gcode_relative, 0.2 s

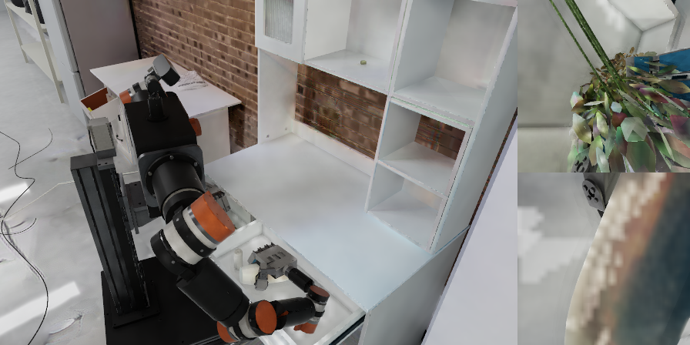R 233 -292 -119, -15 -9 -98, -32 -94 14, 10, tips -98 -72 131, -85 -90 120, -60 -106 116, -35 -121 112. L 126 80 -90, -15 -21 -97, 87 -50 -3, 46, tips -100 60 139, -125 155 144, -67 121 128, -39 132 120. Camera -115 -1162 1019, 31 77 -56, 93 -37 0

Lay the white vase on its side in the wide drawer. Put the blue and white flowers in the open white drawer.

T1 G91 G1 X0.0 Y0.0 Z0.0 A0.0 B0.0 C0.0 S21.4
T1 M100 (thumb) -0.3 3.1 2.5
T1 M100 (index) -4.1 -6.4 5.8
T1 M100 (middle) -4.1 -7.0 6.2
T1 M100 (ring) -3.6 -6.7 6.2
T2 G91 G1 X-2.4 Y6.4 Z-20.9 A3.7 B0.5 C-0.5 S42.9
